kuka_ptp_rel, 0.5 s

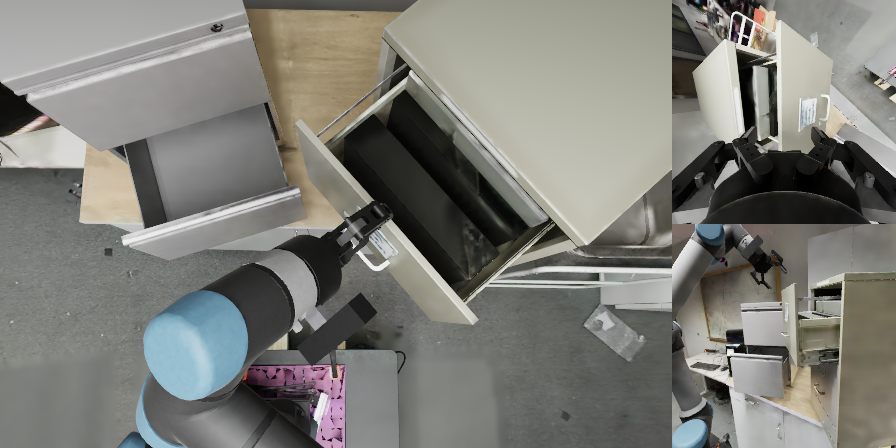R joints -217 -99 46 -79 -98 99, 385 -170 777, 43 -50 -75, -48 57 -66, 85. Camera 290 -143 1414, 17 0 -99, 0 -100 0

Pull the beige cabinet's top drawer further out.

PTP_REL {A1 -1.98, A2 -2.64, A3 10.86, A4 -6.86, A5 1.55, A6 -1.12}
